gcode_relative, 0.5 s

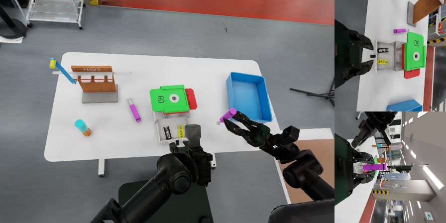R 379 -188 241, 64 77 0, 77 -64 0, 24. L 332 -17 81, 52 0 -85, 0 -100 1, 41. Camera 176 188 850, 37 -21 -91, -16 -97 16

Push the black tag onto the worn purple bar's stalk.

T1 G91 G1 X0.0 Y0.0 Z0.0 A0.0 B0.0 C0.0 S0.0
T2 G91 G1 X40.8 Y17.4 Z-0.6 A0.0 B6.5 C2.5 S42.4
